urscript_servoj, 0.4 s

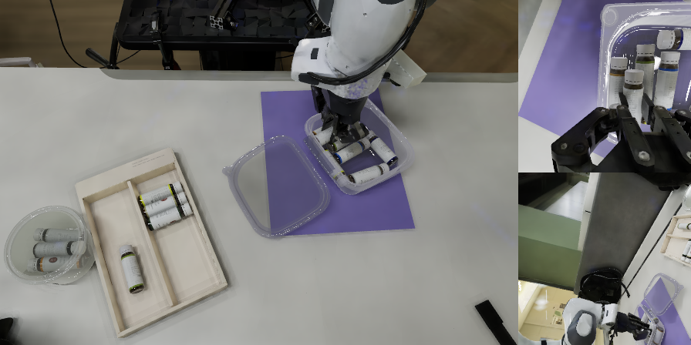R joints 15 21 -1 -144 9 161 64, 424 102 42, -8 3 -100, 86 51 -5, 23. Camera 812 -48 617, -46 1 -89, 1 100 1
servoj([0.2595, 0.3622, -0.0148, -2.5203, 0.1615, 2.8097, 1.1159])
rq_move(189)

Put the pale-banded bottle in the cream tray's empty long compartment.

servoj([0.2922, 0.2782, -0.0291, -2.5256, 0.1363, 2.7305, 1.1594])
rq_move(255)
